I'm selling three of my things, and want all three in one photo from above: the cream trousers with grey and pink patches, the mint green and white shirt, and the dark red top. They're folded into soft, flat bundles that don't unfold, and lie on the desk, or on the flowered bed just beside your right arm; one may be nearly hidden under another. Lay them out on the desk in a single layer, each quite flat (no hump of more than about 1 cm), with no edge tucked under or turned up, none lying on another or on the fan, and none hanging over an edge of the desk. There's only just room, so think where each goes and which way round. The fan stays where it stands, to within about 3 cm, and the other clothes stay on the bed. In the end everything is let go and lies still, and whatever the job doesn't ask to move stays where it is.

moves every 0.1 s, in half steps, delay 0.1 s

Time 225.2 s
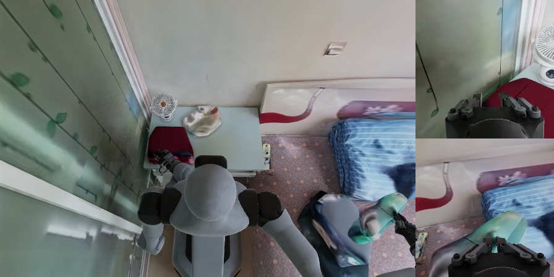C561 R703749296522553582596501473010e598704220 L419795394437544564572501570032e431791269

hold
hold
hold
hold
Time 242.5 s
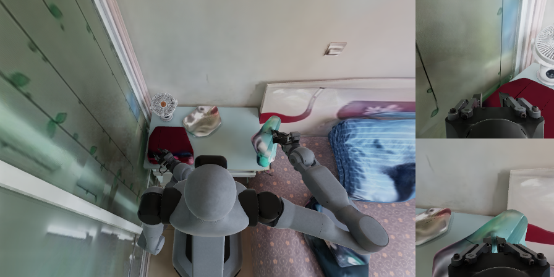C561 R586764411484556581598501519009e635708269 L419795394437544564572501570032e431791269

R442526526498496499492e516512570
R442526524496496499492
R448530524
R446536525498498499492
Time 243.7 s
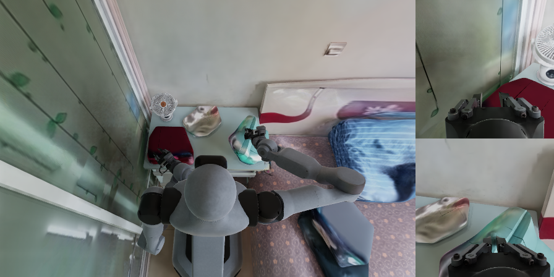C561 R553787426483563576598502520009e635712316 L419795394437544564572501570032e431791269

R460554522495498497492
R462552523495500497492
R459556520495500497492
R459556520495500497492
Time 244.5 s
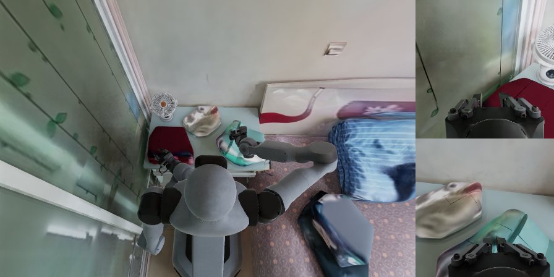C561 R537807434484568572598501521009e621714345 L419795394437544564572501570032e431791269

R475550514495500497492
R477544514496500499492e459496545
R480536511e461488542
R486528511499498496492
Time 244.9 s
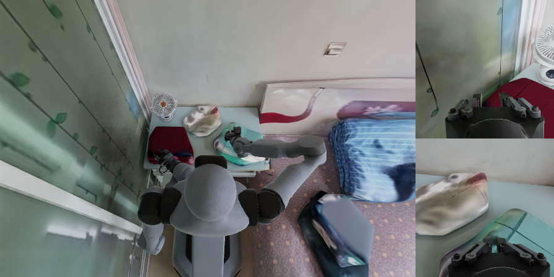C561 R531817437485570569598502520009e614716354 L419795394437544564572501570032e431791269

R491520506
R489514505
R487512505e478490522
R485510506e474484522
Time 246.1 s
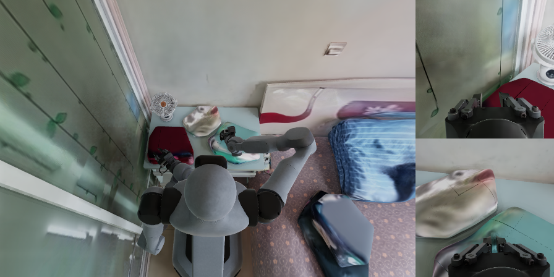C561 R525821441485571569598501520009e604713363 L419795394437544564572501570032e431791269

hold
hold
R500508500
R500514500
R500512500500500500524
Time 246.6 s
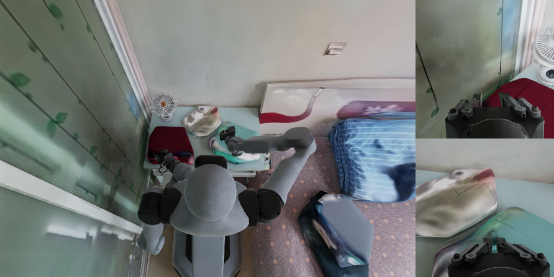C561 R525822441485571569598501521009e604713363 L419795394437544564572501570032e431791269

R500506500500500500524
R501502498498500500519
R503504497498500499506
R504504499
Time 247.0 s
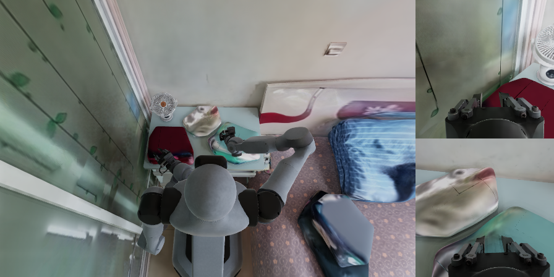C561 R525823441485571569598501521031e603713363 L419795394437544564572501570032e431791269

hold
hold
R503462493
R503424487
R513412478502502501500
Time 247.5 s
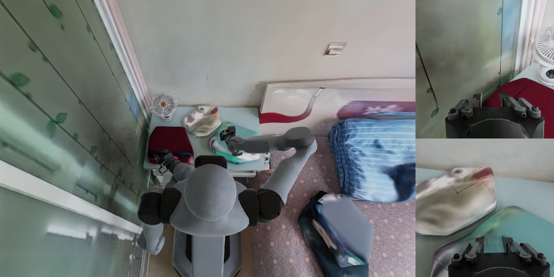C561 R526817439486572568598500520032e606710361 L419795394437544564572501570032e431791269

R524424470
R540452460502504501500
R550472458502506501500
R555484454500506500500
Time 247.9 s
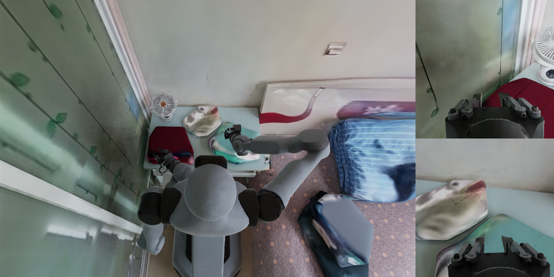C561 R533806434487571570598500517032e614704354 L419795394437544564572501570032e431791269

R531486474
R529486475502504501500
R545484465502506501500
R557484456500508500500
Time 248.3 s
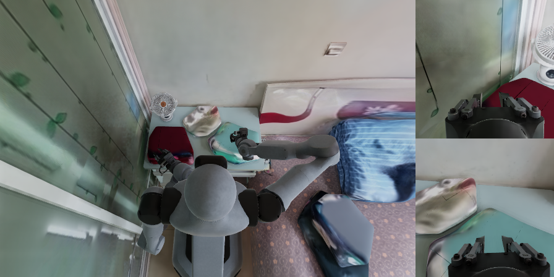C561 R542804427490570570599501513032e620702345 L419795394437544564572501570032e431791269

R531488474
R531488474502504500500
R545482465502504500500
R555484456502506501500
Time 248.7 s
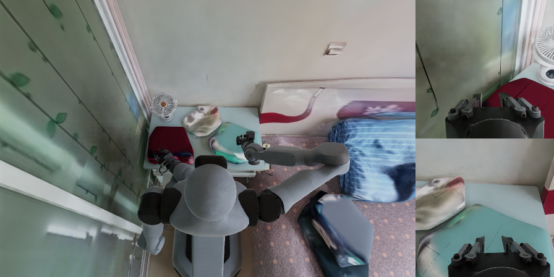C561 R552802421494570571600500509032e627702335 L419795394437544564572501570032e431791269

R531488474
R530490472500504502500
R543482465502506500500
R553482457502508500500
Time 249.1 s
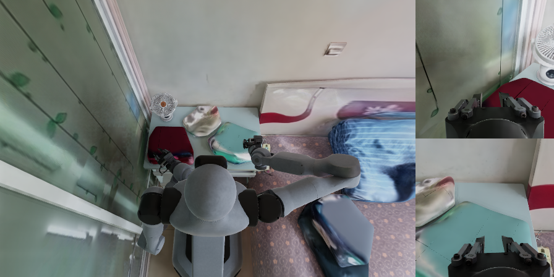C561 R563799413497569572600500504032e634703320 L419795394437544564572501570032e431791269

R530488472
R531488474500504502500
R544482467502504501500
R554482461502506501500
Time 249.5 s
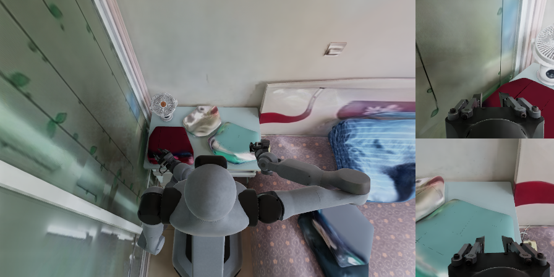C561 R572796406500569573600500500032e637706303 L419795394437544564572501570032e431791269

R529488475
R529486477502506501500
R544482467502506500500
R549480464502506501500
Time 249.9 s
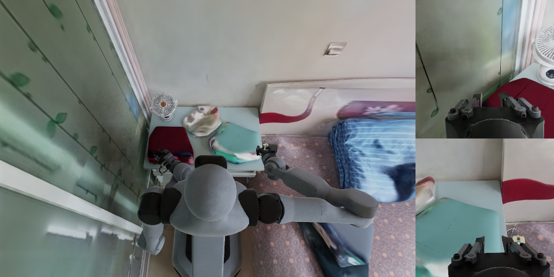C561 R580795400503569573600500496032e638711287 L419795394437544564572501570032e431791269

R532482480
R527484483502504501500
R526486481502504500500
R523488482
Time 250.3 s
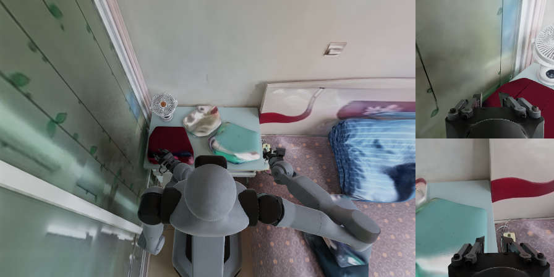C561 R588792395505568573600501493032e635717269 L419795394437544564572501570032e431791269

R518490488502502500500
R516490490
R510492491502502500500
R509494494
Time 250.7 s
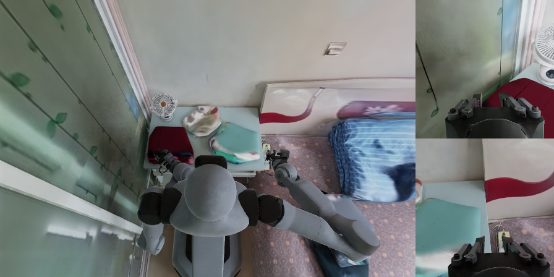C561 R592791392506568573600500491032e632719261 L419795394437544564572501570032e431791269

R507494496
R509494496
R509494494500502500500
R509494494
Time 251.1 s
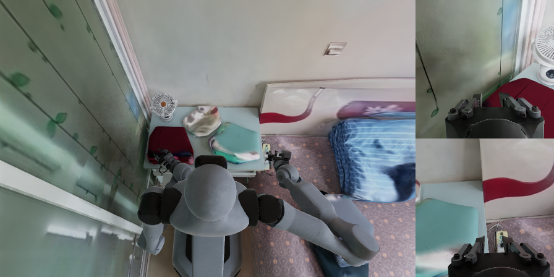C561 R594791391507568573599500490032e630719258 L419795394437544564572501570032e431791269

R503494497
R500496500
R497496503
R499496502
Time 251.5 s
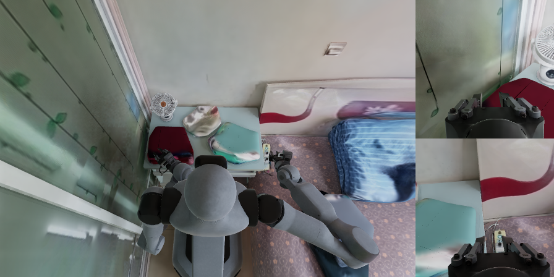C561 R595790390508568573599500489032e630720256 L419795394437544564572501570032e431791269

R499496502
R498496500
hold
hold
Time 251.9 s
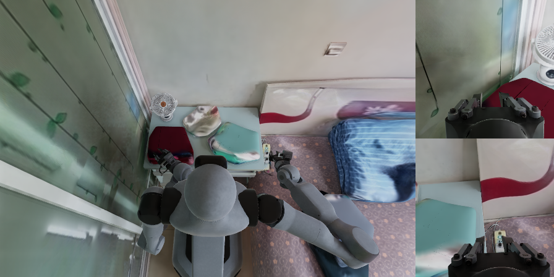C561 R595790390508568573599500489032e630720256 L419795394437544564572501570032e431791269

hold
hold
hold
hold
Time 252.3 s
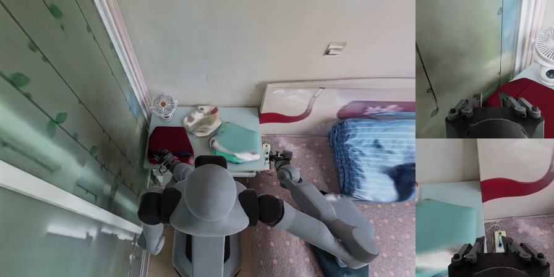C561 R595790390508568573599500489032e630720256 L419795394437544564572501570032e431791269

hold
hold
hold
hold
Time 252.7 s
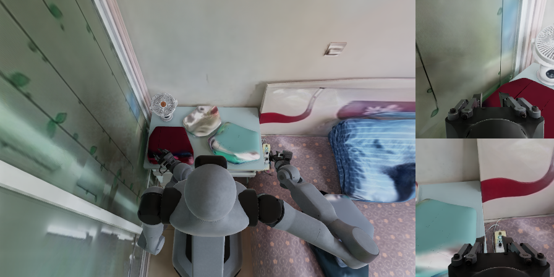C561 R595790390508568573599500489032e630720256 L419795394437544564572501570032e431791269

done
